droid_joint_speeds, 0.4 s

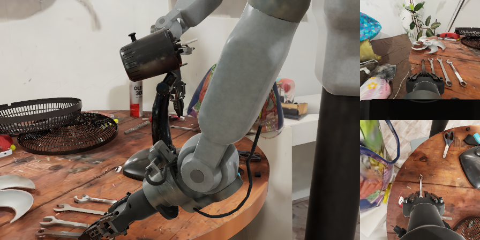R joints 38 55 -114 70 -5 47 -41, 494 -283 57, -17 4 -98, 22 98 0, 21. L joints 158 28 -58 -86 -105 -33 -14, 507 452 15, 82 0 -57, 0 -100 0, 14. Camera 205 997 411, 21 -94 -28, -97 -22 1

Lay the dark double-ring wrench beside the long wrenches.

[0.00, 0.00, 0.00, 0.00, 0.00, 0.00, 0.00, 0.77, 0.05, 0.03, -0.03, 0.04, -0.02, -0.03, 0.02, 1.00]
